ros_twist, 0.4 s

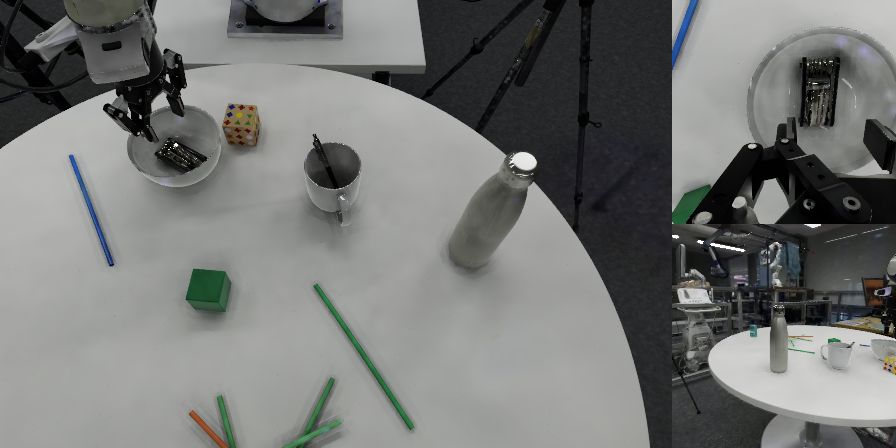R 428 -166 122, 1 0 -100, -87 50 0, 59. Camera 904 100 688, -47 1 -88, 0 100 1

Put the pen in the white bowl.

twist: {linear: {x: 0.000, y: 0.001, z: 0.053}, angular: {x: -0.01, y: 0.00, z: 0.00}}
gripper: {position: 0.070}
